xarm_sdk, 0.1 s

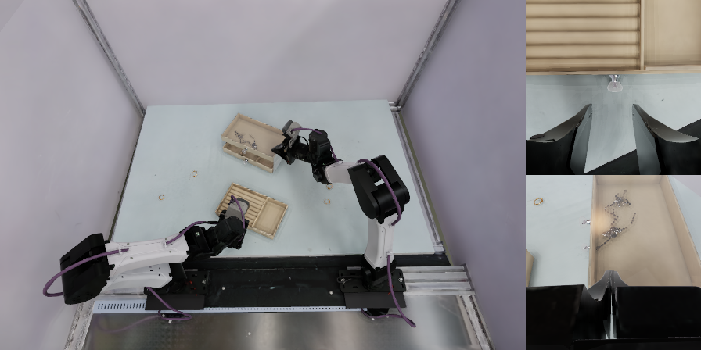R 437 -16 121, 50 85 -18, 86 -50 3, 0. L 157 117 47, 64 -30 -71, -43 -90 0, 41. Camera -177 4 972, 51 2 -86, -1 -100 -3
right.set_servo_cartesian([437.5, -15.9, 121.3, 169.7, -79.6, 69.8])
right.set_gripper_position(0)
left.set_servo_cartesian([156.5, 117.1, 46.8, -179.6, -44.8, -26.0])
left.set_gripper_position(402)

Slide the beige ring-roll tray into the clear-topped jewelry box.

right.set_servo_cartesian([433.7, -16.7, 106.8, 178.0, -77.2, 62.3])
left.set_servo_cartesian([160.4, 112.3, 42.8, -182.1, -46.9, -25.2])
left.set_gripper_position(397)
